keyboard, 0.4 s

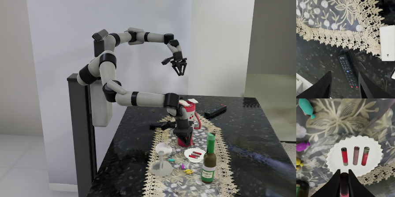R 180 703 1323, 23 97 4, 47 -15 87, 9. L 202 530 1898, 18 95 -27, -40 32 86, 33. Camera 800, 0 34 94, 100 0 0

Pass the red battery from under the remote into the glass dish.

R> d17 f11 s4 k1 e1 j1 x3 L> d3 f1 w12 i1 e5 l6
